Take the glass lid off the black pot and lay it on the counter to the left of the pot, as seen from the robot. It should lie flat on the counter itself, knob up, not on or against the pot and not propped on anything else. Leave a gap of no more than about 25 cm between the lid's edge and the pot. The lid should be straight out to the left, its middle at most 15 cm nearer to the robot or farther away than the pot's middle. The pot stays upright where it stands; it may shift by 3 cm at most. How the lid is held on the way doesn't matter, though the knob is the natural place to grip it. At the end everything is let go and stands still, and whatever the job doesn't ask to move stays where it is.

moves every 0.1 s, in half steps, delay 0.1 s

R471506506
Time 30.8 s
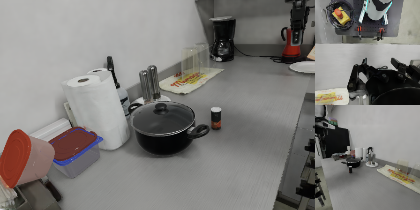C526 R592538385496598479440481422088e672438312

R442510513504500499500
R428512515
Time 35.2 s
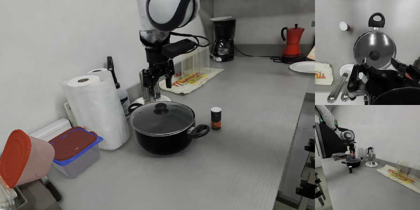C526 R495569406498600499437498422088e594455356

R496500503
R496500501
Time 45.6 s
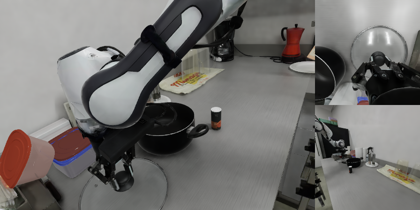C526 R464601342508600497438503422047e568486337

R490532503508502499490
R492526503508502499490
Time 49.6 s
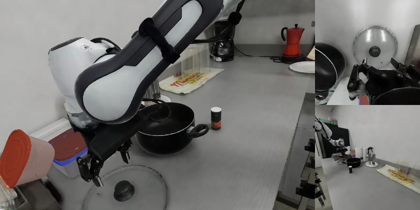C526 R459593343503600501437503422088e569483336

R529442496
R529482496
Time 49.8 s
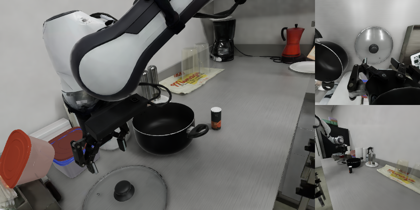C526 R459583343500600502437501422088e572476336

R523504495
R515508496
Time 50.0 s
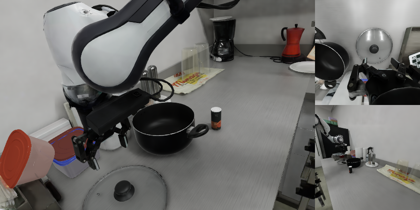C526 R461582343501600502437502422088e573474336

R506502497
R499494496
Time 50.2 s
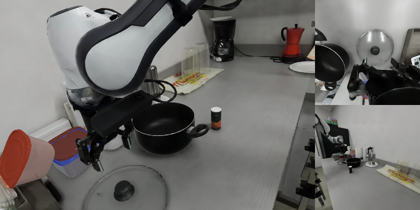C526 R463584343502600501437502422088e573474336

R497490496
R497492496
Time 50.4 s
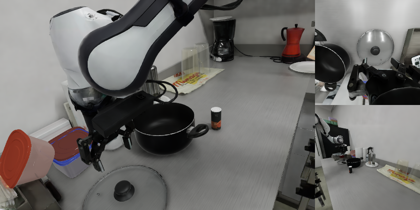C526 R463583343501600501436501423088e573473336

R497496496
R497500496
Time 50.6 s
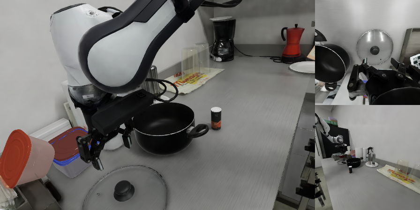C526 R463582343501600500436501423088e574472336

R496504498
R498504500
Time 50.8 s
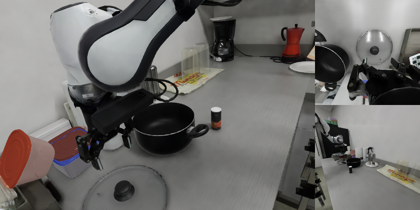C526 R463582342500600500436500423088e574472336

R498504500
R498502502
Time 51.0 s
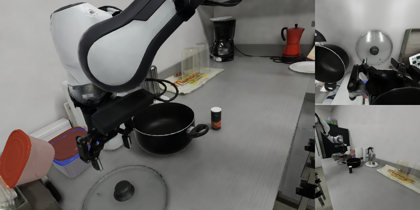C526 R463582342500600500436500423088e574472336

R496502501
R496502499
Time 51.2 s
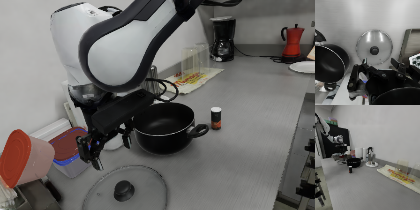C526 R463582342500600500437500423088e574472336

R496502499
R496502499
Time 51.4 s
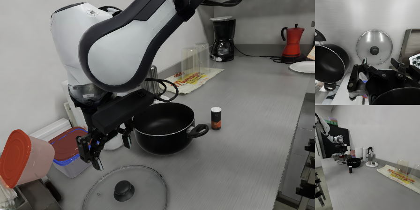C526 R463582342500600500437500422088e574472336

R496502499
R496502499
R496502499
R496502499
R496502501
R496502501
R496502501
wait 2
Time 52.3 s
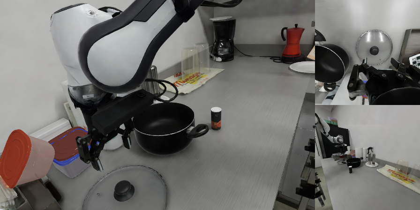C526 R462583342500600500437500422088e574472336

hold
hold
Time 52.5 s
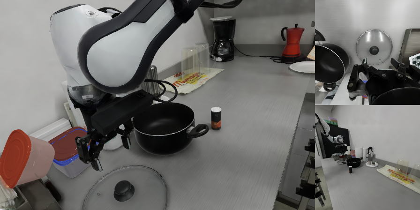C526 R462583342500600500437500422088e574473336

done
